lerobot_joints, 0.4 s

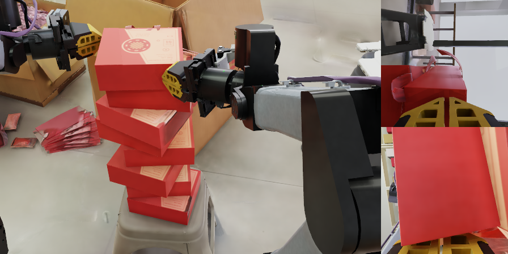R joints 16 77 42 15 -48 76, 321 -12 236, 40 89 -22, -10 -19 -98, 0. L joints 11 97 57 24 69 -74, 425 157 245, 51 -85 -10, 4 -9 100, 0. Camera -218 -122 618, 73 9 -68, 13 -99 1
{"right_j1.pos": 15.9, "right_j2.pos": 76.8, "right_j3.pos": 41.9, "right_j4.pos": 15.3, "right_j5.pos": -48.1, "right_j6.pos": 76.1, "right_grip.pos": 0, "left_j1.pos": 10.9, "left_j2.pos": 96.9, "left_j3.pos": 56.5, "left_j4.pos": 23.8, "left_j5.pos": 69.3, "left_j6.pos": -74.3, "left_grip.pos": 0}

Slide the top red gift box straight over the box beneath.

{"right_j1.pos": 14.3, "right_j2.pos": 76.3, "right_j3.pos": 41.3, "right_j4.pos": 15.7, "right_j5.pos": -48.0, "right_j6.pos": 76.3, "right_grip.pos": 0, "left_j1.pos": 8.9, "left_j2.pos": 100.4, "left_j3.pos": 60.3, "left_j4.pos": 21.2, "left_j5.pos": 69.3, "left_j6.pos": -73.2, "left_grip.pos": 0}
